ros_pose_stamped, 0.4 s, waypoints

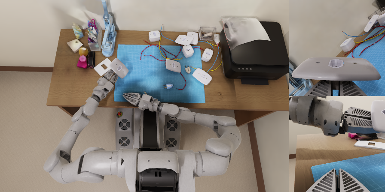R 431 163 14, 37 91 -20, 93 -37 0, 4. L 586 216 95, 88 -44 -16, -45 -68 -57, 12. Camera -15 55 1252, 34 -1 -94, 1 -100 2
right_pose: {position: {x: 0.4315, y: 0.1634, z: 0.0142}, orientation: {x: -0.641, y: -0.432, z: -0.525, w: 0.355}}
right_gripper: {position: 0.0040}
left_pose: {position: {x: 0.5862, y: 0.2162, z: 0.0951}, orientation: {x: -0.652, y: 0.394, z: -0.646, w: 0.049}}
left_gripper: {position: 0.0117}

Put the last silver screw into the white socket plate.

right_pose: {position: {x: 0.4295, y: 0.1634, z: 0.0202}, orientation: {x: -0.644, y: -0.433, z: -0.522, w: 0.354}}
right_gripper: {position: 0.0020}
left_pose: {position: {x: 0.5862, y: 0.2161, z: 0.0952}, orientation: {x: -0.652, y: 0.394, z: -0.646, w: 0.050}}
left_gripper: {position: 0.0000}
